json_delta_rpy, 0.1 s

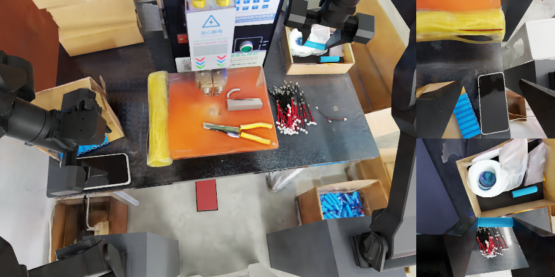R 464 -215 111, 5 6 -100, -28 -96 -7, 46. L 219 261 126, -1 -43 -90, -100 3 -1, 83. Camera 26 69 641, 37 -3 -93, -7 -100 0

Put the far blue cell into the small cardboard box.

{"right": {"position": {"x": 2.9, "y": -1.7, "z": -4.0}, "rotation": {"roll": -0.7, "pitch": 0.0, "yaw": 3.9}, "grip": 0.41}, "left": {"grip": 0.98}}
